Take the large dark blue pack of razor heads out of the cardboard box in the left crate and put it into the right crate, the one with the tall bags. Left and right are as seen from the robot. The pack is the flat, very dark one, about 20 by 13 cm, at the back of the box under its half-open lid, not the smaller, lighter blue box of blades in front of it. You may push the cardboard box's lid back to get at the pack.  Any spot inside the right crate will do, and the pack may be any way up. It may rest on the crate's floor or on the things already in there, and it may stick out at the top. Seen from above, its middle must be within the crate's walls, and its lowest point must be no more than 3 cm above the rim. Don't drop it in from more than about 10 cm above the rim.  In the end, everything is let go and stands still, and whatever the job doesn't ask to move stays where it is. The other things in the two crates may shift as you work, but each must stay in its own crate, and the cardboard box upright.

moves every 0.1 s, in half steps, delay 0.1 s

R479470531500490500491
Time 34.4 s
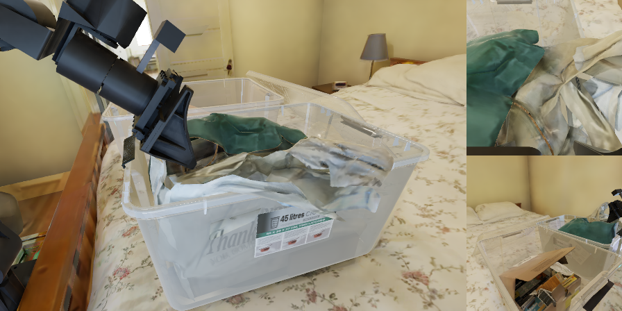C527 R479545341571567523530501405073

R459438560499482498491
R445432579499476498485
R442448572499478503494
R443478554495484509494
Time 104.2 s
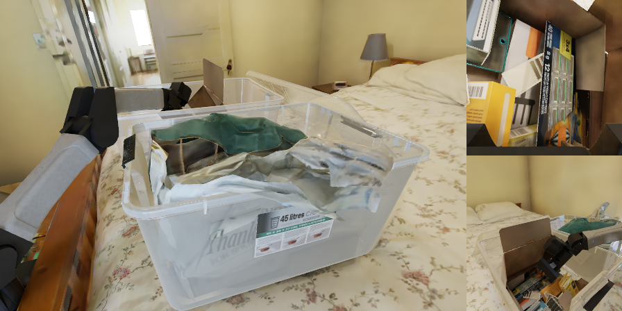C527 R464598464522579558579451538041

R505502496
R502502495
R502502495
R502502495
R502502495
R500502496
R500502496
R500502496
R502500495
R505496496
R507496497
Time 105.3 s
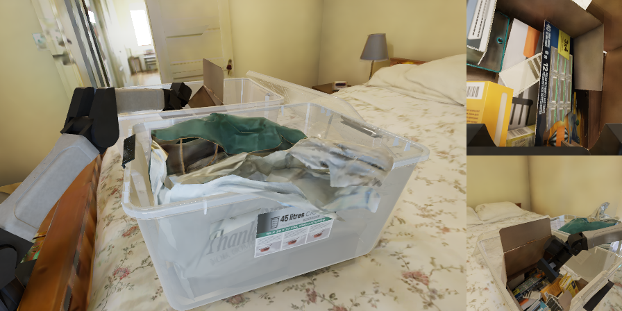C527 R465598464522578558578450537041

R510494498
R513494499500500500505
R513494499500498500505
R513492499502498499505
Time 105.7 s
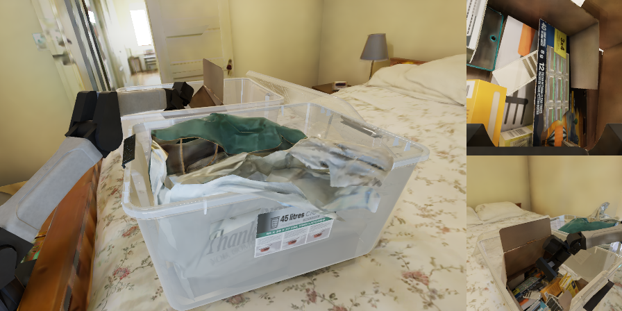C527 R467598464523578558578450537044

R516492502
R515494500
R513494499
R505502496
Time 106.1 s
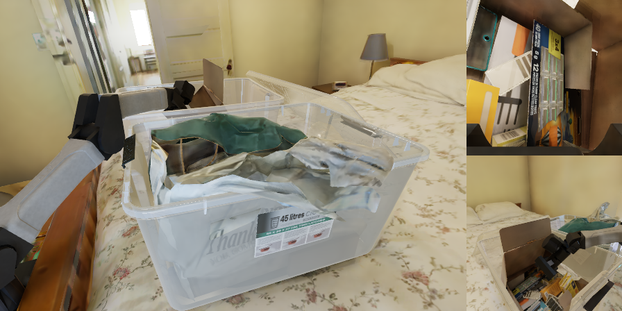C527 R468596465524577559577448537046

R505502496
R503502497
R503502497
R503502497
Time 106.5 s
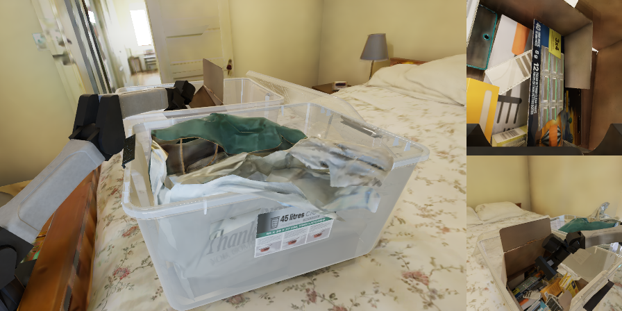C527 R468596465524578558577448537046

R503502497
R505502496
R505502496
R505502496
R505502496
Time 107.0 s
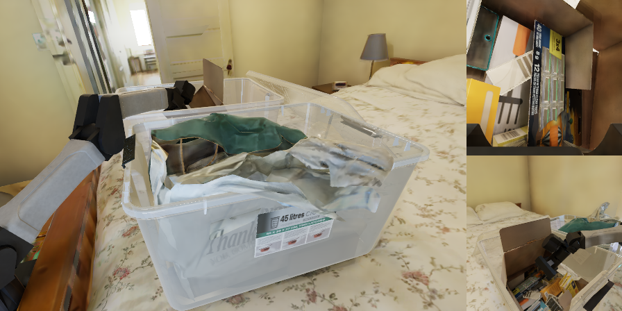C527 R468596465523578559577449537046

R506502495
R506502495
R509504491498498501500
R510506487498494501500
R511508486496492500500
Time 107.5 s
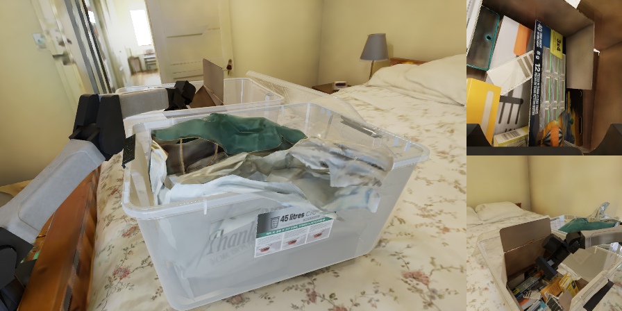C527 R468597464522578558578450538046

R515504489497490497500
R510502493497492497500
R506504495496496495500
R505502496
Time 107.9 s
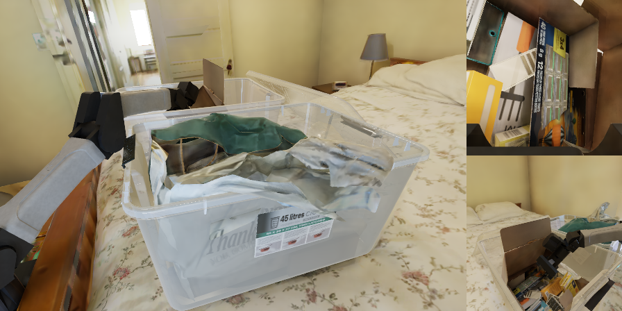C527 R469598464519578559576450541046

R506502495
R505502496
R505502496
R505502496
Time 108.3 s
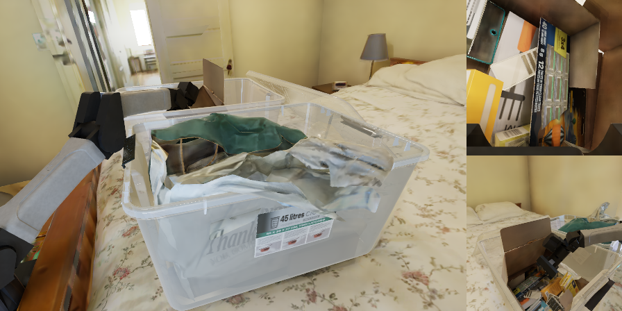C527 R469598463519579559576450542046

R503502497
R503502497
R503502497
hold
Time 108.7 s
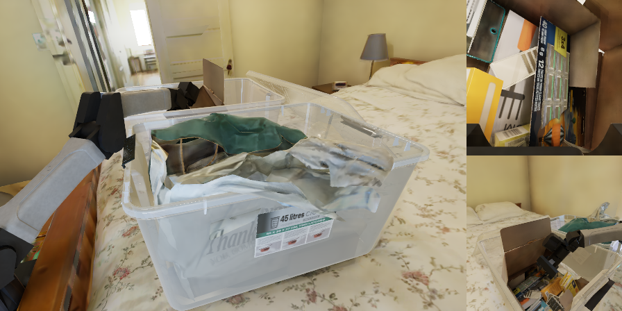C527 R470598463519579559575450543046

hold
R502500499500500500496
R503498501
R502496499500500500492
R502492504
R495492504502500499492
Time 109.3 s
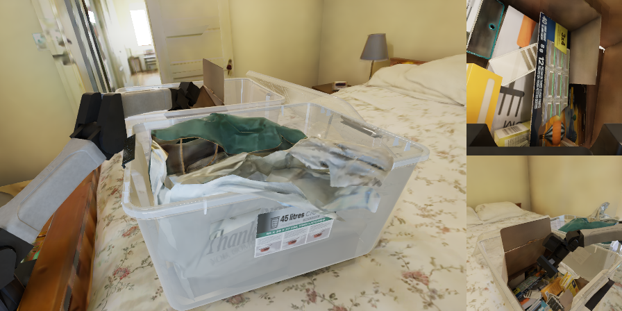C527 R470598462519579558576451543038

R495488504502500499494
R495486504502500499493
R494482505
R494482505
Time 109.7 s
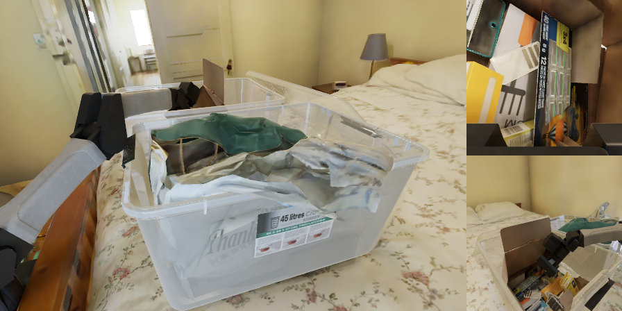C527 R470598462519580557576451543026

R494482507
R494482507
R494482507
R494482507
R494482507
R494482507
R496484506
R496484506
R496484506
R496484506
R496486506
R496486506
R496486506
R498486505
R498486505
R498486505
R498486505
R498486505
R498488505
R497488503
R498488505
R498488505
R498488505
R498488505
R497488503
R499488503
R497490503
R497490503
R497492503
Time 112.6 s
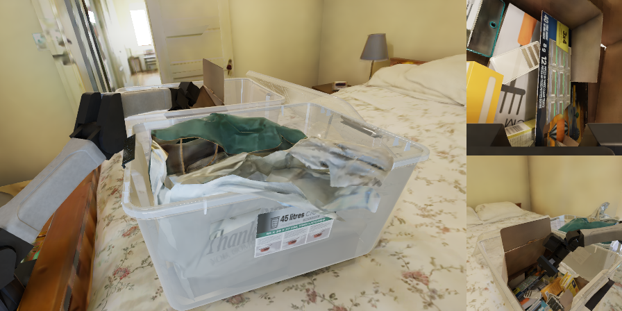C527 R470597462520580557576451542026

R497496503
R497500503
R495504504
R495508502
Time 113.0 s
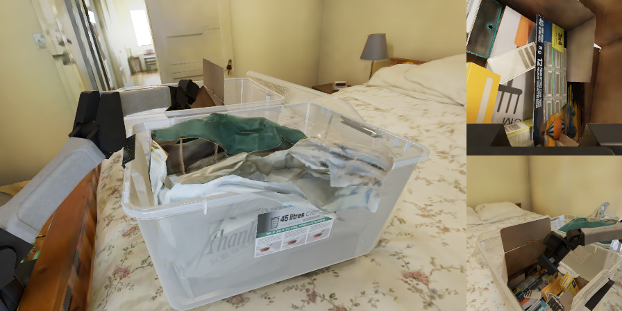C527 R471596462521579557576450542026

R495508502
R496508502
R496508502
R496508502
R496508502
R508496503502500495512
R519484503502500490512
R525486502502502486516
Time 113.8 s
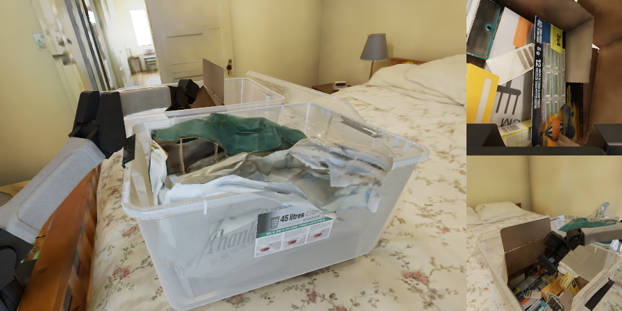C527 R471595462521578558575449542039

R529486502503504483509
R528494503502504486508
R522504499500504489500
R517508499497504493500
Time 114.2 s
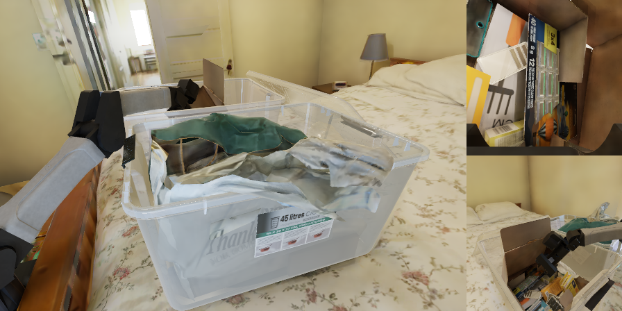C527 R473595463525577559573445541048

R514512498497504493500
R512516497496502495500
R503536492493502499500
R493540490491500504500
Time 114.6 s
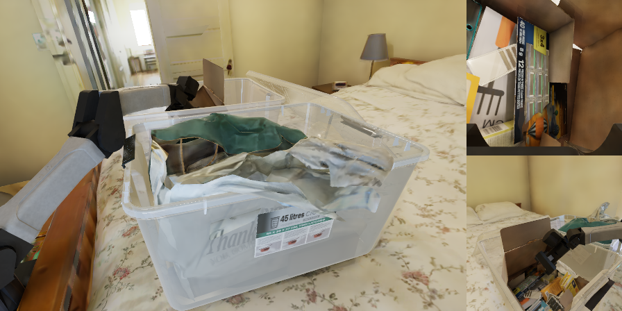C527 R474591464528574561572442538048

R486542489491498509500
R477540488490500511500
R469542485489502516500
R460540485490504517500
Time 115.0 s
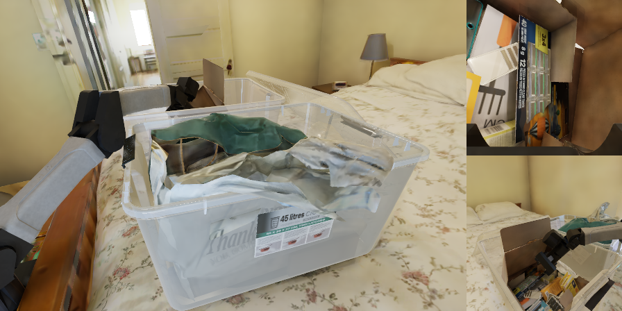C527 R474592464528575560572443539048

R456538485492508517500
R450534485493510514495
R448516492495512509495
R459500496497514503500
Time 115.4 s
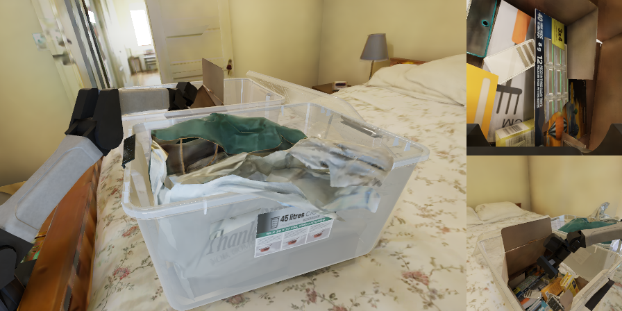C527 R469597461525579556577449538041

R470500496494516501500
R481496491493512499500
R492486488493510499500
R493494485494508501496
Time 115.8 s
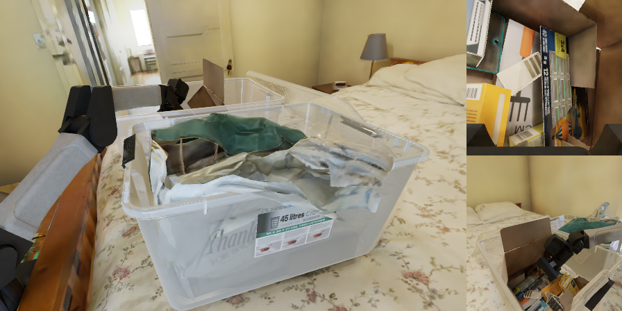C527 R464594463527579556578448535042

R487500482494506501500
R482516479492506501495
R480518480494504501500
R484512494
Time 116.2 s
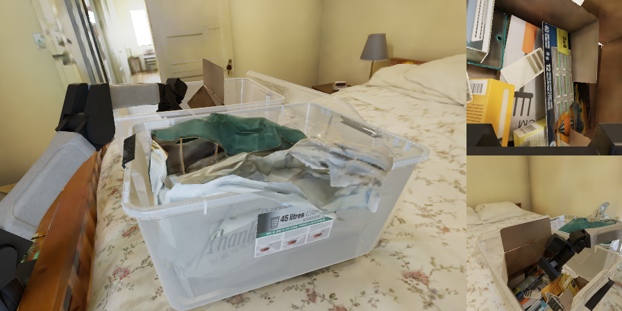C527 R463595460528581552579450535035

R489508500
R497506503
R501510502
R500516500
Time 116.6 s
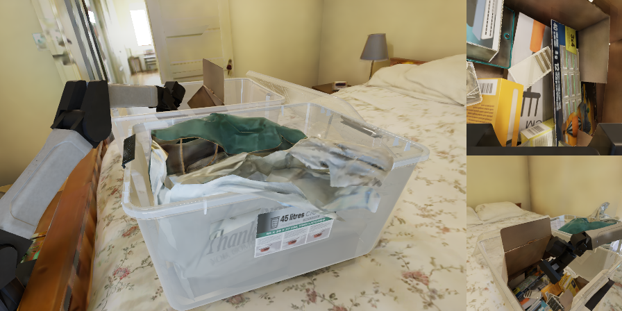C527 R462597460528580552579450535035

R497514499
R497512497
R497508497
R497506497
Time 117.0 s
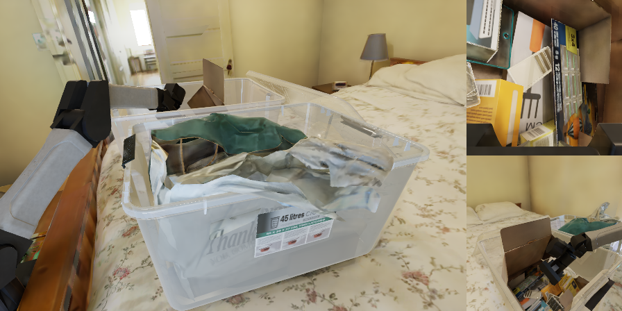C527 R462598460528580553579449535035

R497506497
R497506497
R497506497
R497504497
R497504497
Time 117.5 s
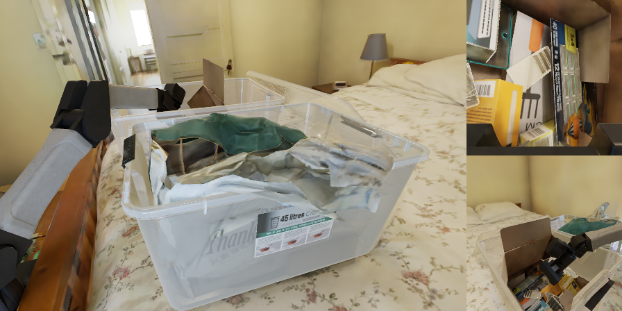C527 R462598460529580553579449534035

R497504497
R497504497
R497504497
R497504497
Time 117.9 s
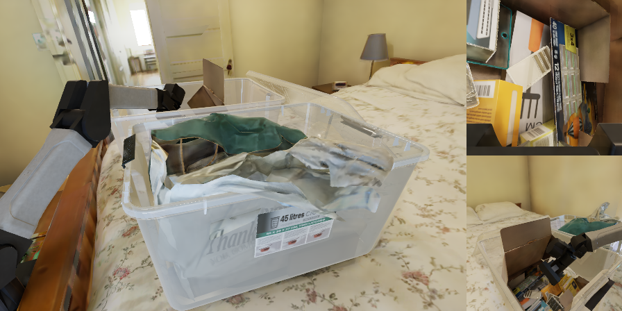C527 R462598460529580553579449534035

R497502497
R497502499
hold
R501488502498496501507
R503472503497492499507
R508458508496488495511
R515452513497484493507
R531466517498478490515
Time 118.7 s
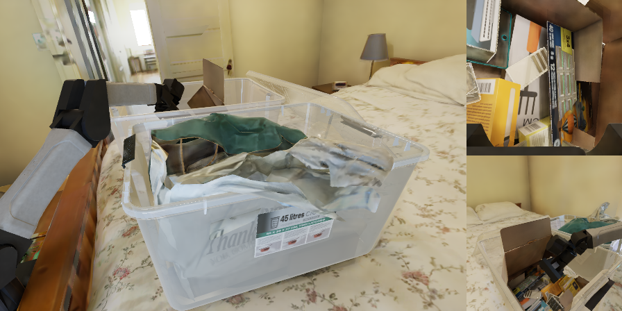C527 R462589461530579554577447535048

R545500513493472490511
R551534506490468487515
R559550500489468485509
R556550497486466484509
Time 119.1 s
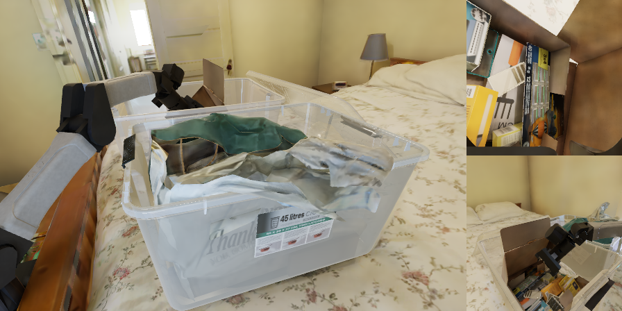C527 R466583465528575560569441542066

R548532509493464484500
R538524520496462482505
R529530520496460482500
R523542516497470488500
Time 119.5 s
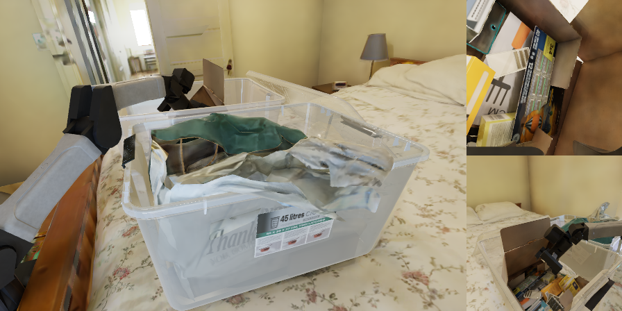C527 R472585464524576560558439554072

R519550513497480493500
R518542507498490496500
R517542510499494498500
R518550507
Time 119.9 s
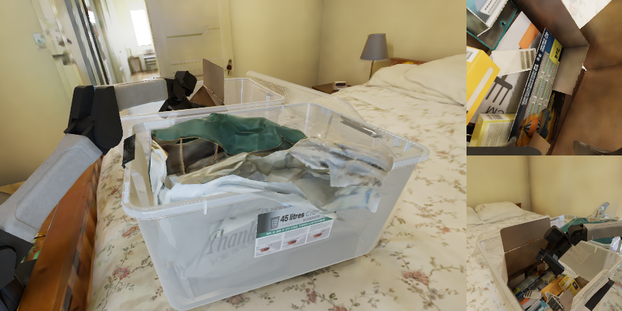C527 R472586465521576562551438560073

R518552505
R517552503496496500500
R517552503
R517550503
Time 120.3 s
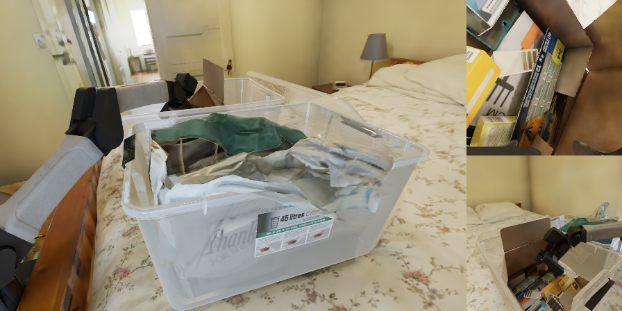C527 R472589466520577561551439560073

R516544502
R518542501
R518540501
R518542501
R518542501
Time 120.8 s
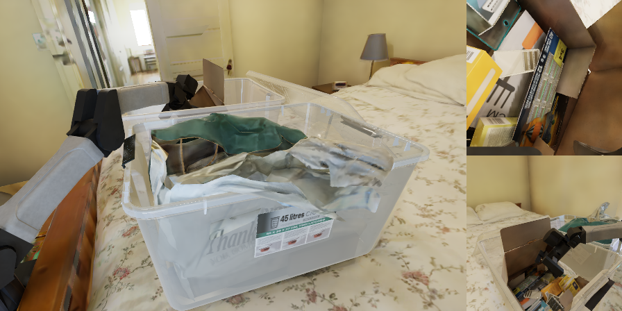C527 R472589466519577561551439561073

R517540499
R519540494
R520540491493502499500
R521540488493502499500
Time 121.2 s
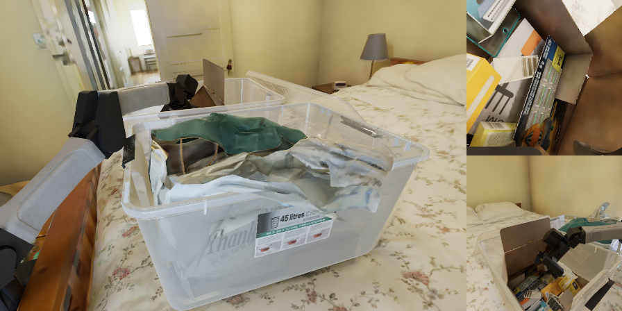C527 R471589468517575564550438560073

R522540486492502497500
R521542482490504498500
R522542481490504498500
R524540480490504498500
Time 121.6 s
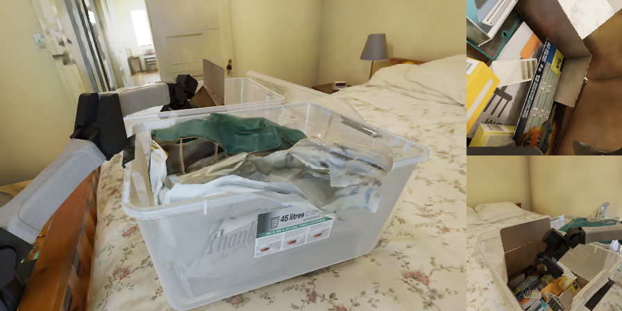C527 R470589469516575564550438560073

R500500500500500500500
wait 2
R504502498
R500496496499502498496
R495488494
R491486489497512499485
R489480485497522499492
R484476479496532500482
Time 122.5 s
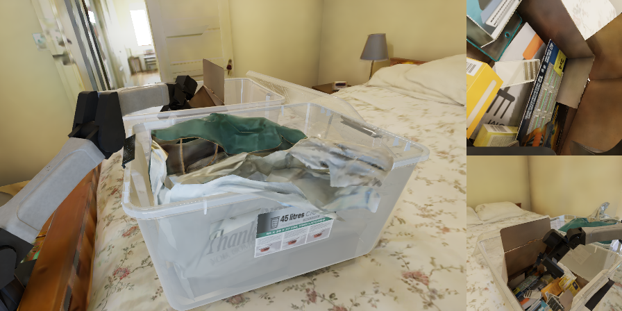C527 R470591468518576563551439560052

R479470477497536499493
R464464479502540504478
R451458478505540506490
R450444481510542507478
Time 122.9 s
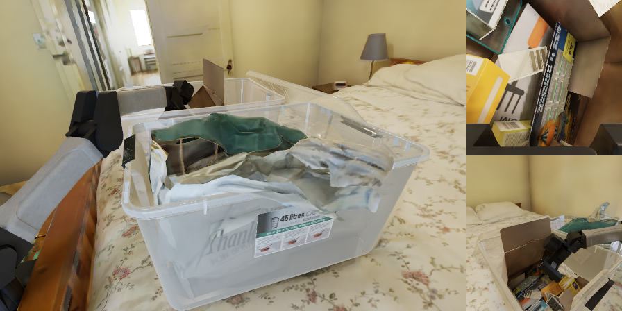C527 R467597463526581553562444555022

R459426486515542504493
R473420494519534503493
R476430495517532503500
R478438495517532503494
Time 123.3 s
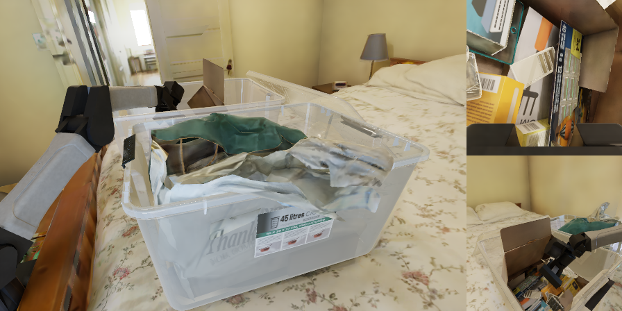C527 R463596461531581550570445546017

R476444495515532504492
R472446495512530503500
R472446497512524503500
R477452502510518502500
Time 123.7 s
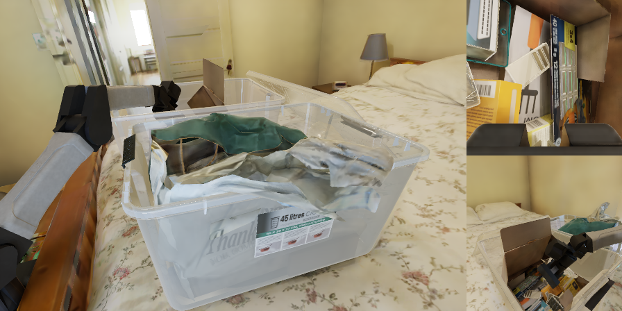C527 R461595460537580547576445534007

R482462499508512503500
R487468499505510502500
R487478499503508501500
R487478499503506501500
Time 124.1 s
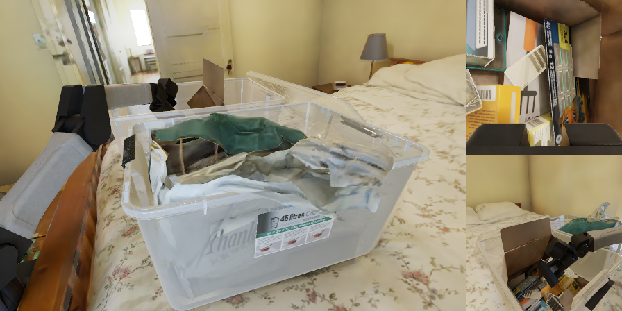C527 R460593459538580546578446530007

R487480501
R485486500
R485486500
R485484500
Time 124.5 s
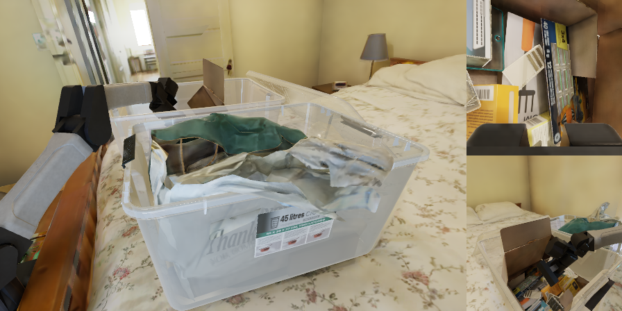C527 R460593459539580546579446529007

R487484501
R490484502
R496484502
R501484502
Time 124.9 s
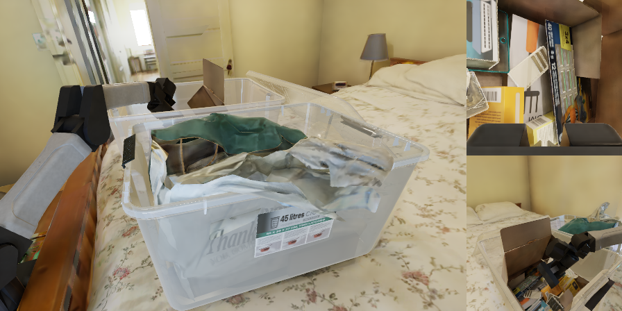C527 R458593459538581545579446528007

R505482502
R503484503
R503484503
R503490501
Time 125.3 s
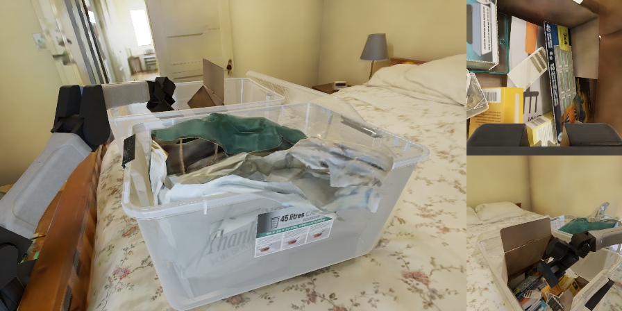C527 R458592460539580546579446528007

R502492499
R502492499
R502492499
R500492500
R500494500
R500496500
hold
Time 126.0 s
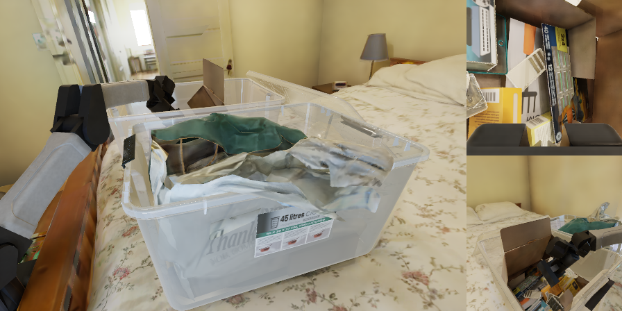C527 R458591460539580546579446527007

hold
R500506500
R501504502
hold
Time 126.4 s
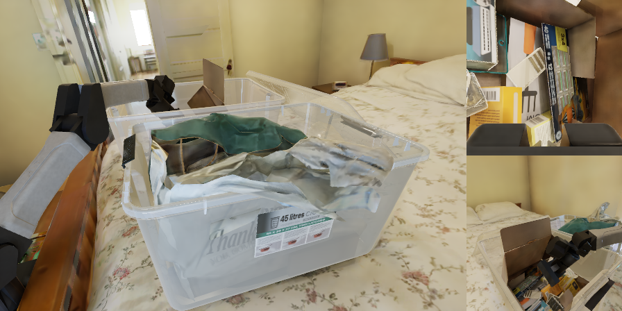C527 R458591459539580546579446528007

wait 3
R505500491497502499500
R508500479493504499500
R511500466489506500500
R511502456487508499500
R515502450485510500500
R517500449484510498500
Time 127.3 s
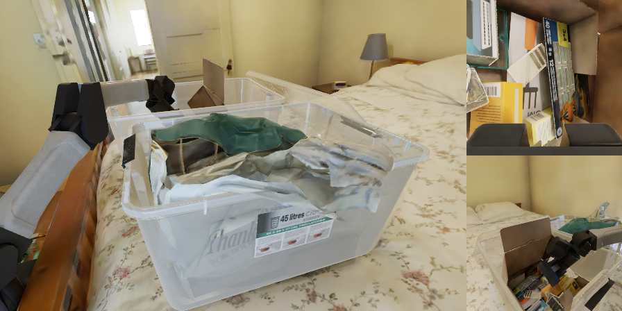C527 R458591457540581543579446528007

R515498460487508499500
R512500462487508499500
R508502464487508501500
R508498468489508500500
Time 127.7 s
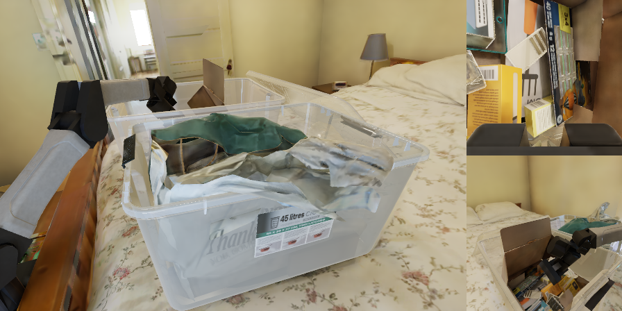C527 R460591453541583538580447529007

R510498469489508500500
R512496468491510500500
R513496470491510500500
R510502474491508500500
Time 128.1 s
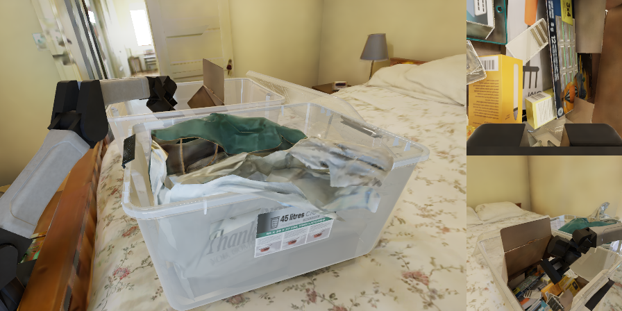C527 R461591450542584534580448529007

R508500479494506501500
R506504484494504501500
R506506484494504501500
R506506484496504500500
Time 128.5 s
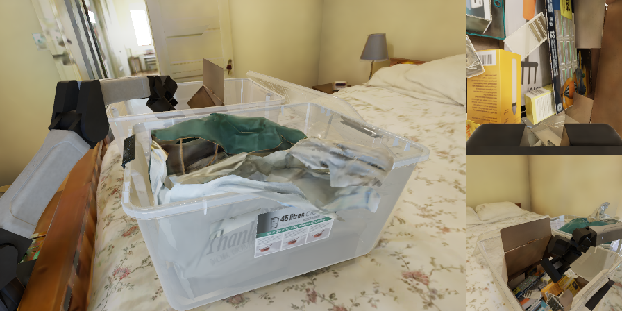C527 R461590449543584533580448529007

R507508486496504500500
R505510487494504501500
R506506489
R505506491
